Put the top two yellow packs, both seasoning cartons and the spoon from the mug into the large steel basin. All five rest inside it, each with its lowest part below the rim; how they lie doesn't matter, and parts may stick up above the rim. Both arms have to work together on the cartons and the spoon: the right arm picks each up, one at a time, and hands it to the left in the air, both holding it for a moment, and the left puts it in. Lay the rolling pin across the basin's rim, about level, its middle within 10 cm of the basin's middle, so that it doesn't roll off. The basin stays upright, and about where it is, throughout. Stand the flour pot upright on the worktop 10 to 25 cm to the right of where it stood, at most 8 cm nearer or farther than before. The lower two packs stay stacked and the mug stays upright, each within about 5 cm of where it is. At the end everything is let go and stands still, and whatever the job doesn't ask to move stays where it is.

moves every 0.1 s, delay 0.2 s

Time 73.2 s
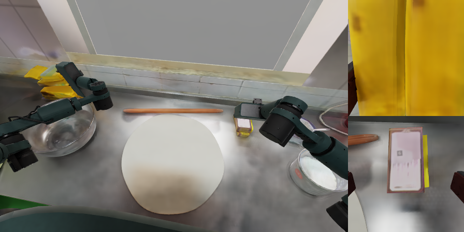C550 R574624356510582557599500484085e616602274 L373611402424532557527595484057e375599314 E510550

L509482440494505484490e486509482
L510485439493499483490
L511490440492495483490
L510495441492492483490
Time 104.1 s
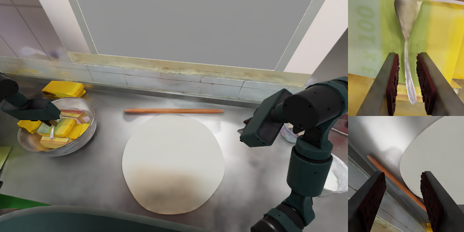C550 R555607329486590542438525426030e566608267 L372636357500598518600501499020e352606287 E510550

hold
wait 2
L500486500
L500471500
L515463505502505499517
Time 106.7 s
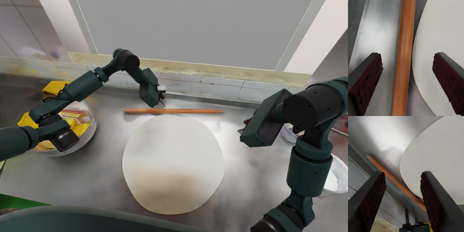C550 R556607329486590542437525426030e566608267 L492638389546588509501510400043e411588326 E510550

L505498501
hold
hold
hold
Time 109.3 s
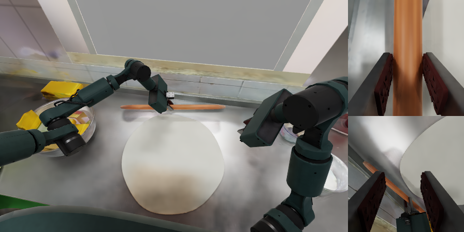C550 R555607329486590542438525426030e566608267 L496639386547587512500514401024e412591325 E510550

L461458482500507501490
L448469483500510500490
L439481485500511500490
L434490487500513500490
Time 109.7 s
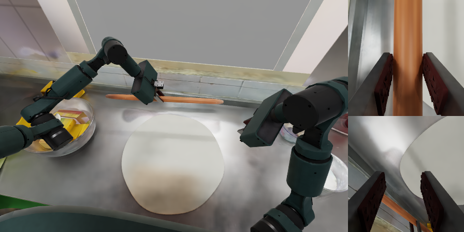C550 R555607329486590542438525426030e566608267 L480620378548588507489514402024e398588326 E510550

L434493488500513500490
L434494487500513501490
L434496487499514501490
L434497487499514500490
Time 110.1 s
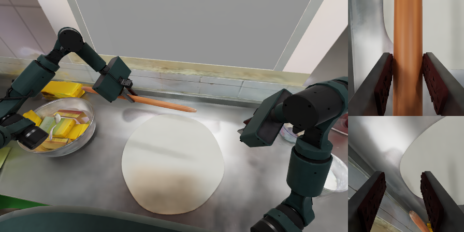C550 R555607329486590542438525426030e566608267 L455616373548588499471515406024e381587323 E510550

L434498487500514500490
L434500487500515500490
L434502487499515500490
L434502487499515500490
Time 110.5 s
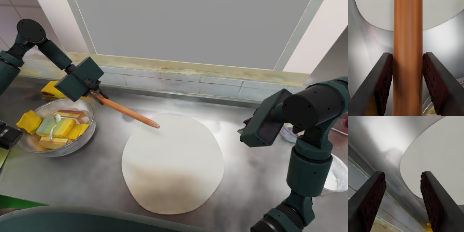C550 R555607329486590542438525426030e566608267 L423615367546588486446515417024e363583318 E510550

L434502487500516500490
L434502487500516500490
L440504488499514501490
L446506489499512501490
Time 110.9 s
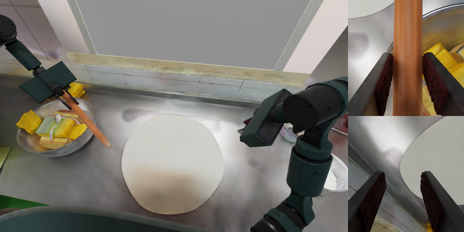C550 R555607329486590542438525426030e566608267 L394616362541588474427515434024e354578313 E510550

L467516493500507500490
L486527497
L496526498
L499519499
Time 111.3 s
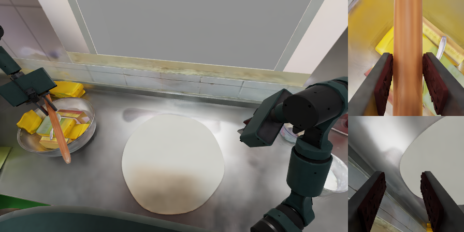C550 R555607330486590542438525426030e566608267 L378623359537588470419514443024e350575310 E510550

L500514500
L500511500
L500506499
hold
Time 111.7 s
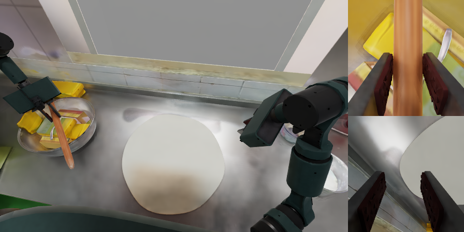C550 R555607329486590542438525426030e566608267 L378630359537588470420514442024e350578309 E510550

hold
hold
hold
L500500500500501500520
L500500500500501500520
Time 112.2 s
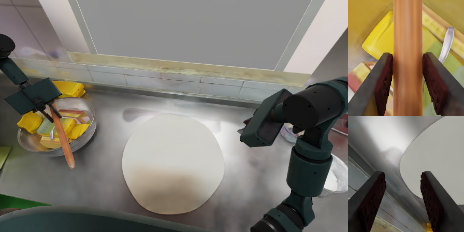C550 R555607329486590542438525426030e566608267 L378630359537588469420514442024e350579309 E510550

L500498501500500500511
L500496500
L499485501
L497476502
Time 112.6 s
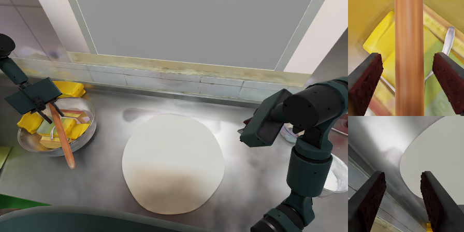C550 R555607329486590542438525426030e566608267 L378630359537588469419514443043e350578309 E510550

L499470501
L500467499
L504462493
L508457488
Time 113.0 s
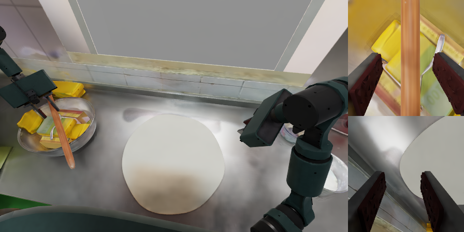C550 R555607329486590542438525426030e566608267 L378618359537588469419513442043e350574311 E510550

L507465490
L505475494
L502488497
L500497499
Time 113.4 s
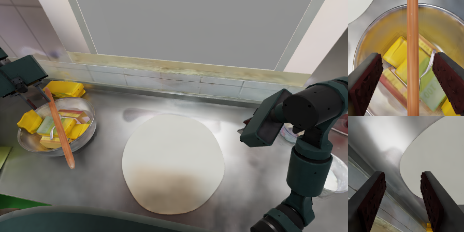C550 R555607329486590542438525426030e566608267 L380604355537588469419514442043e348570311 E510550

hold
hold
hold
hold
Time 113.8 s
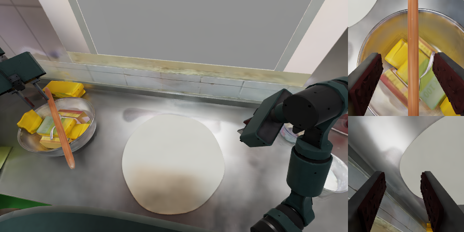C550 R555607329486590542438525426030e566608267 L381602355537588469419514442043e348569311 E510550

hold
hold
hold
hold
